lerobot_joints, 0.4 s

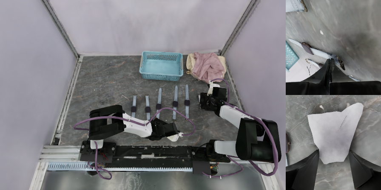R joints -3 78 29 -3 1 0, 295 -322 27, 61 -3 -79, -6 -100 0, 57. L joints -78 109 54 -10 -32 44, 181 -28 16, 58 -26 -77, -70 33 -64, 2. Camera -128 25 869, 50 6 -87, 6 -100 -3
{"right_j1.pos": -2.8, "right_j2.pos": 77.9, "right_j3.pos": 28.8, "right_j4.pos": -3.4, "right_j5.pos": 0.9, "right_j6.pos": 0.1, "right_grip.pos": 66, "left_j1.pos": -77.8, "left_j2.pos": 108.6, "left_j3.pos": 54.0, "left_j4.pos": -10.0, "left_j5.pos": -31.8, "left_j6.pos": 43.8, "left_grip.pos": 2}

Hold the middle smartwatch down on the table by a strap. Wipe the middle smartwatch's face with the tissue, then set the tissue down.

{"right_j1.pos": -2.5, "right_j2.pos": 78.1, "right_j3.pos": 29.3, "right_j4.pos": -3.2, "right_j5.pos": 1.4, "right_j6.pos": 0.2, "right_grip.pos": 59, "left_j1.pos": -77.8, "left_j2.pos": 109.1, "left_j3.pos": 53.7, "left_j4.pos": -10.2, "left_j5.pos": -31.2, "left_j6.pos": 43.9, "left_grip.pos": 3}
